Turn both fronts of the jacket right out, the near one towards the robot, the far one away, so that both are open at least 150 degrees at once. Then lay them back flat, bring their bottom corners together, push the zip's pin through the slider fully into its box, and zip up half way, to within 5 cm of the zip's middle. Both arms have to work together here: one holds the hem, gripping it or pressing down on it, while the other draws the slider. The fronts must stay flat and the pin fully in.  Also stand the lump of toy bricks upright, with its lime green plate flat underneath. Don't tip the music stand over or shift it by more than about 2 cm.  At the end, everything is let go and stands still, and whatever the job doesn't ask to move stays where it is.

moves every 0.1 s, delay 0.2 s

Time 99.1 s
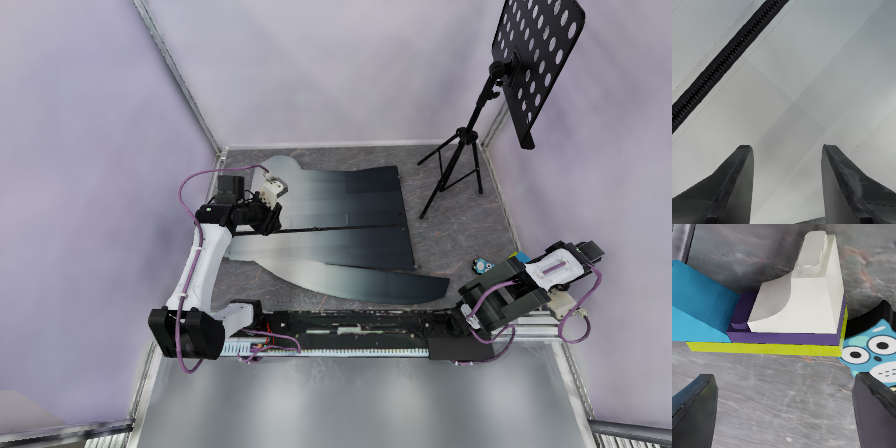C560 R630717327525596511411527464055 L451690364548573548572499430027

R502505499501500496500
R503510498502500492500
R503515497503500489495
R503517497504499487495
R507515498504500486493
R510514498504500485500
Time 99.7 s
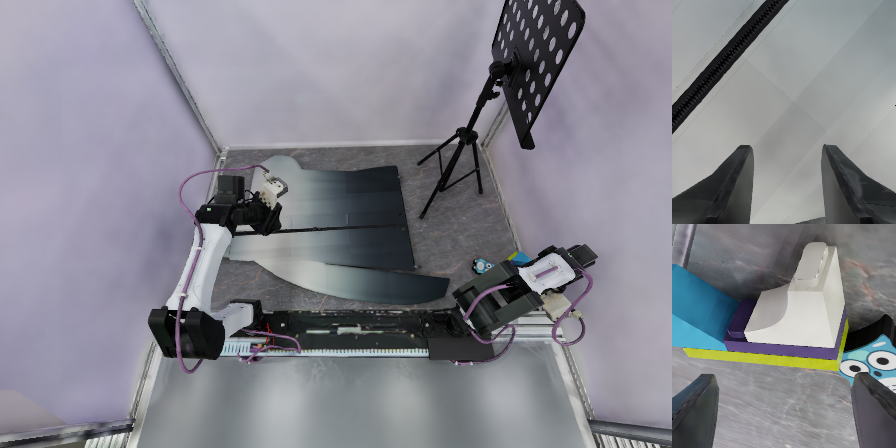C560 R629720326531594514413534464051 L451690364548573548572499430027

R511511498502500490500
R511510498500500494500
R509510499499500499500
R506513499498500502500
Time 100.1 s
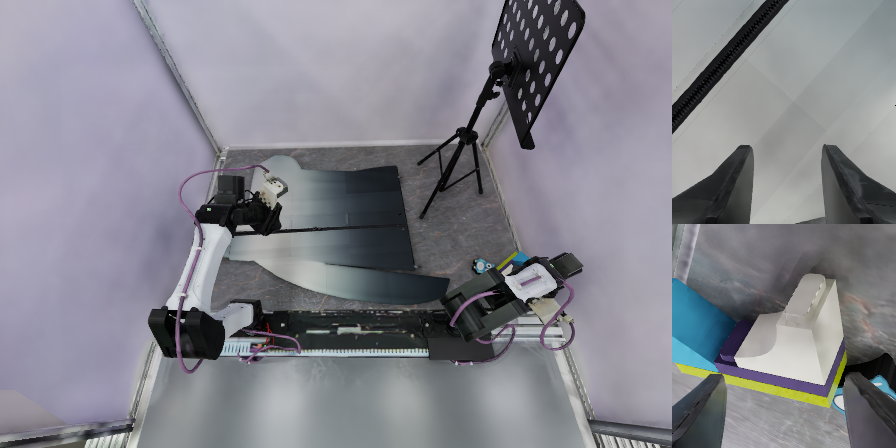C560 R630724326540590518417544465048 L451690364548573548572499430027

R502517498496501505500
R501517498496501507500
R501515498496501507500
R503512498496501506500
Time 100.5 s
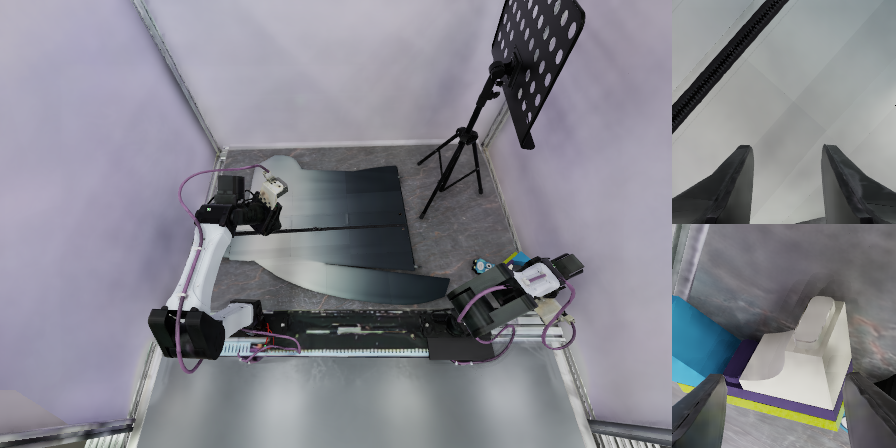C560 R631728326536592516415539464048 L451690364548573548572499430027

R505508500497500504500
R507505501497500503500
R508505501497500502500
R508503501498500502500
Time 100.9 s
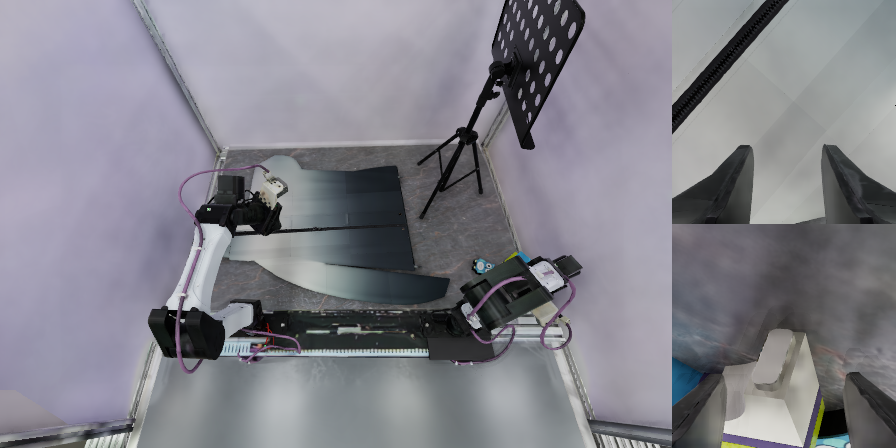C560 R629733326528595513412531463048 L451690364548573548572499430027

R508501501
R508498501
R507497501
R507497501
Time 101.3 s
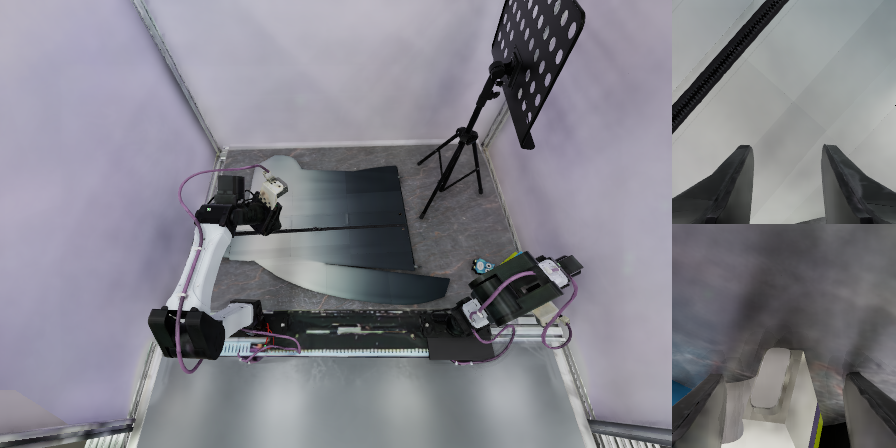C560 R630734326525596512412528462048 L451690364548573548572499430027

R506497500
R506498500
R504499499
R502500499
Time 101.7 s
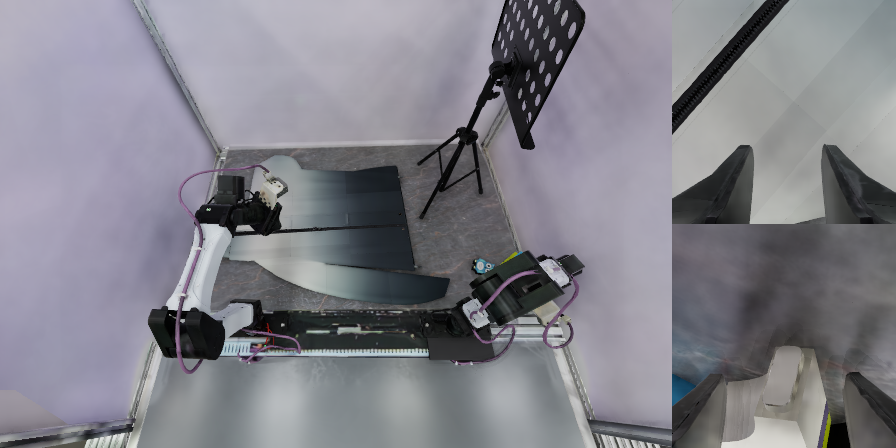C560 R631733326526596512412529462048 L451690364548573548572499430027

hold
hold
hold
hold
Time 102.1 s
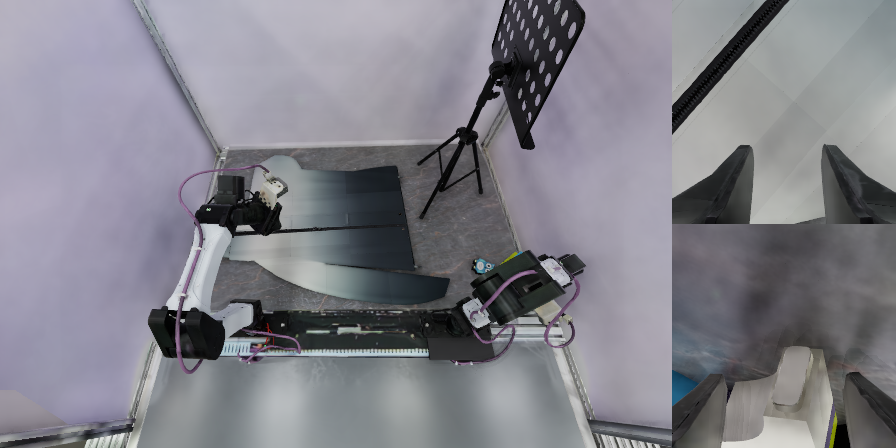C560 R631733326526596511412529462048 L451690364548573548572499430027

R500500499500501500482
R500500500500501500482
R500500500500501500487
hold
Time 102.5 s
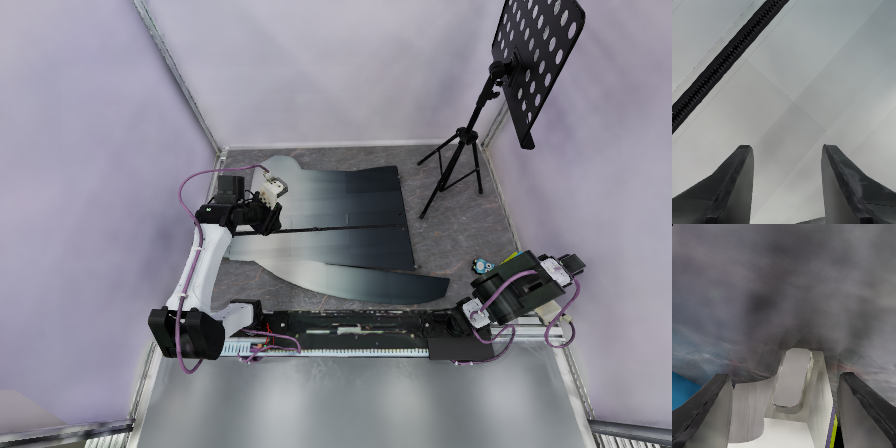C560 R632733326527596511412529462031 L451690364548573548572499430027

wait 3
R500500500500500500494
R500500500500500500494
R499500500500500500495
R499500500500500500505
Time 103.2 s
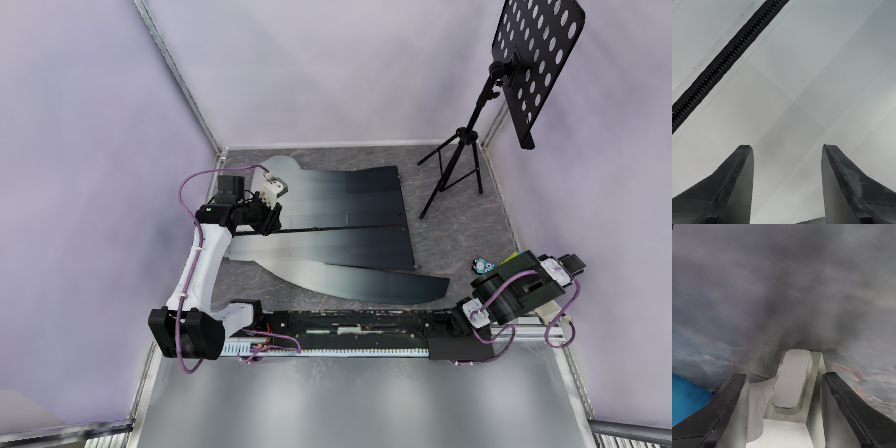C560 R632733326527596511412529462029 L451690364548573548572499430027

hold
R500500500500500500490
hold
hold
R499500500500500500493
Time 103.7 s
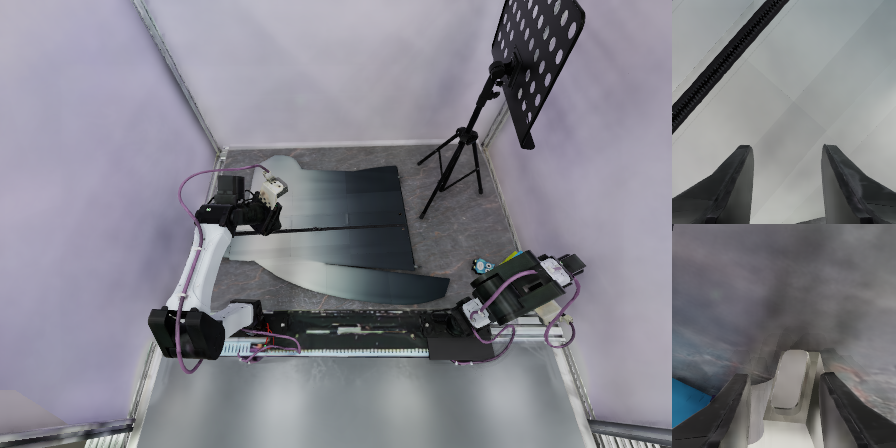C560 R632733326527596511412529462027 L451690364548573548572499430027

R499500500500500500494
R499500500500500500494
R499500500500500500504
R499500500500500500490
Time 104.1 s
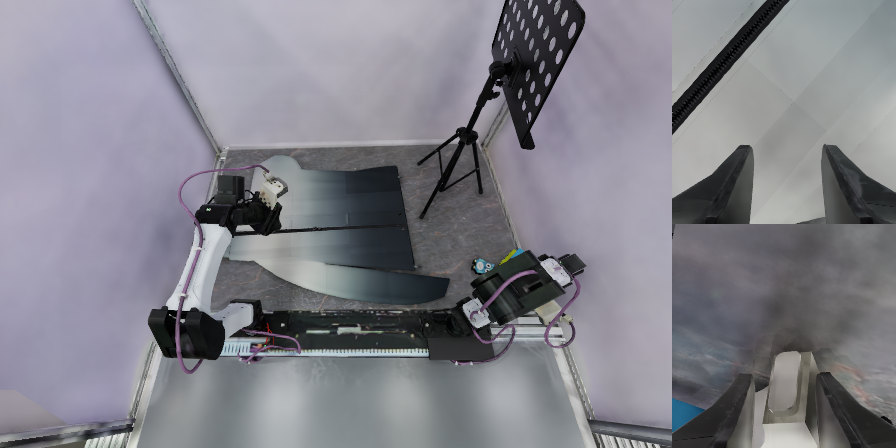C560 R632733326527596511412529462025 L451690364548573549572499430027

hold
hold
hold
hold
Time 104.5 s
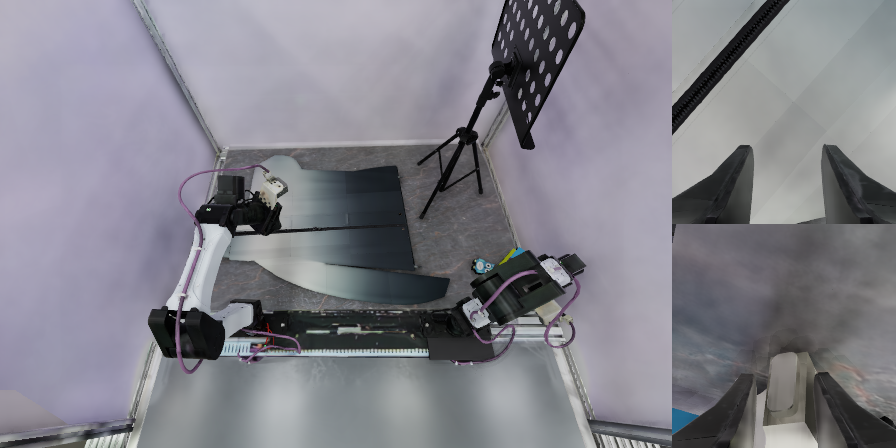C560 R632733326527596511412529463024 L451690364548573549572499430027

hold
R499501499500500500486
hold
hold
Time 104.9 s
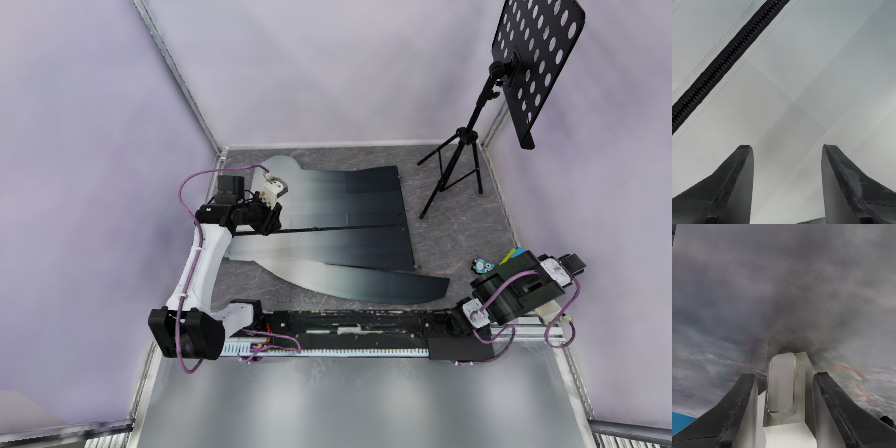C560 R632733326527596511412529463023 L451690364548573549572499430027

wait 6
R500488500500500498490
R500475501501499495490
R502463503496498490490
R505457506492496486490
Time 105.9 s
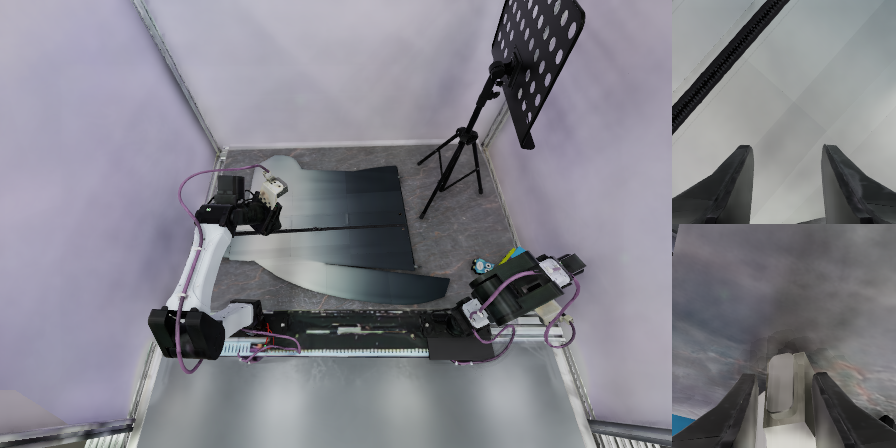C560 R632732326529595511413531463023 L451690364548573549572499430027

R508458509487495484490
R511461508484497484490
R511467505482499484490
R511470503481500483490
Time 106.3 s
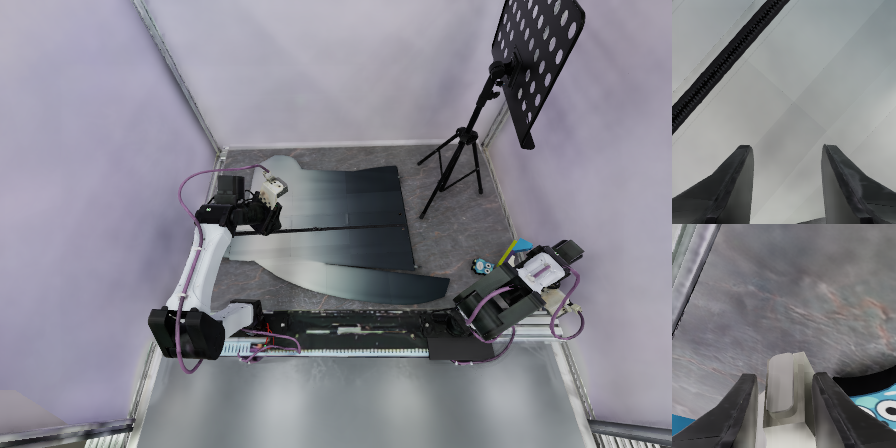C560 R632721329542590507421540453023 L451690364548573549572499430027

R512473502482500481490
R512475502482501480490
R513478502483501479490
R514478504483501478490
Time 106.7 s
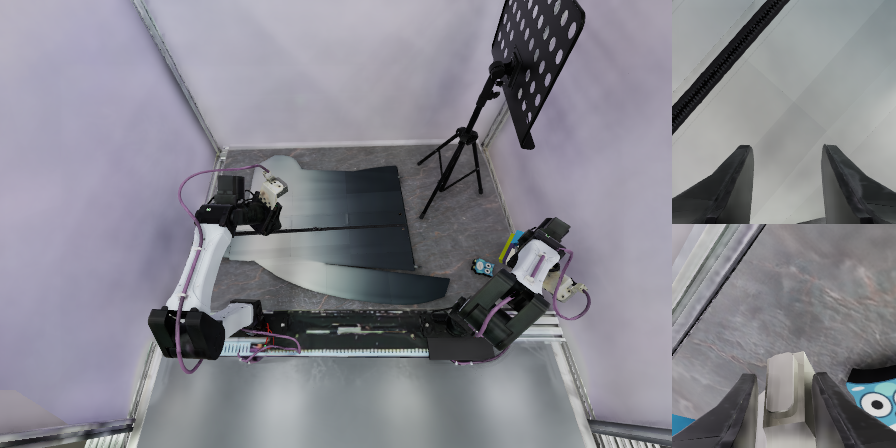C560 R632715331556583496431544442023 L451690364548573549572499430027

R515480504484501476490
R515480504486501474490
R514480504487501473490
R513482504488501472490
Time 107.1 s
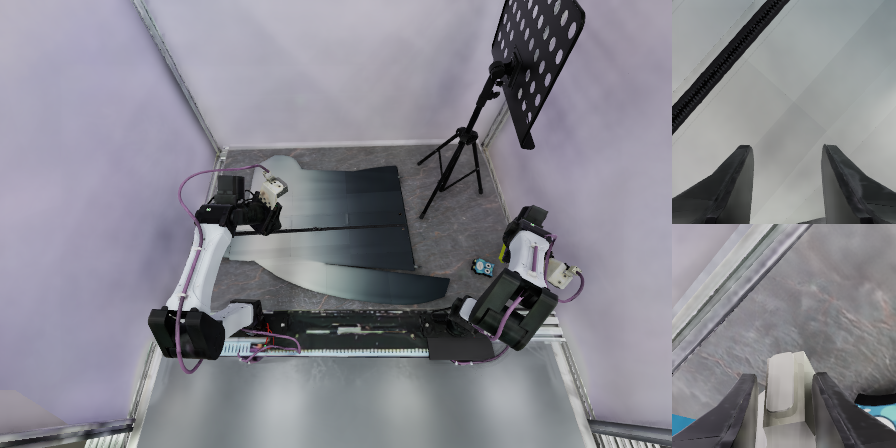C560 R633713334570570487442545433023 L451690364548573549572499430027

R512487503488501472490
R510491501488500472490
R509493500489500472490
R509492501490499471490
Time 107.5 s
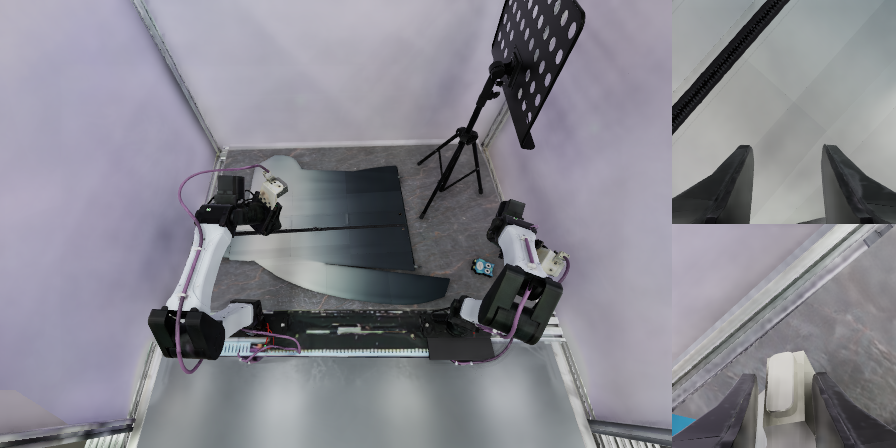C560 R634711336584552483455549426023 L451690364548573549572499430027

R508492502490499471490
R507492503490499471490
R507493504491499472490
R506495503491498474490
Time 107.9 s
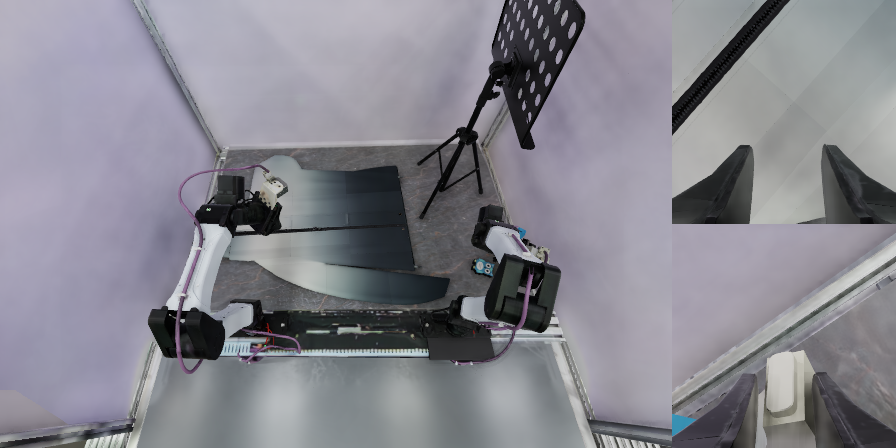C560 R635713336593531482468549419023 L451690364548573549572499430027

R505497502492499480490
R505498504493499486490
R504500506492500490490
R504503505493500493490
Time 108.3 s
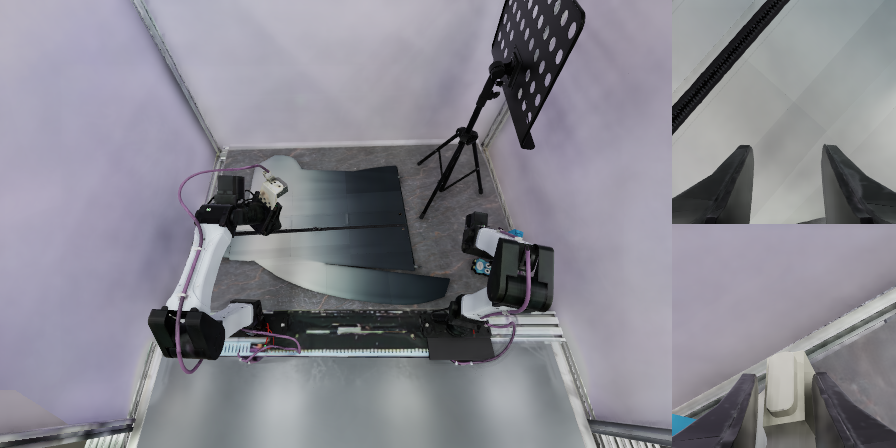C560 R635716336597515483478546414023 L451690364548573549572499430027

R503501503493500494490
R503499505495500495490
R503497505495499495490
R503499506494499495490
